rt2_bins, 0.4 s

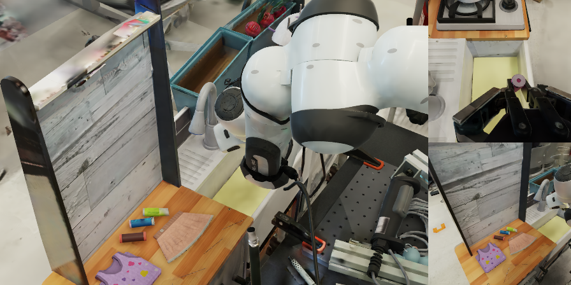R 545 -142 53, 5 -61 -79, -99 -10 1, 21. Camera -5 795 1050, 45 -58 -68, -79 -62 0

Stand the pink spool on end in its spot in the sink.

0 145 128 84 128 128 128 254
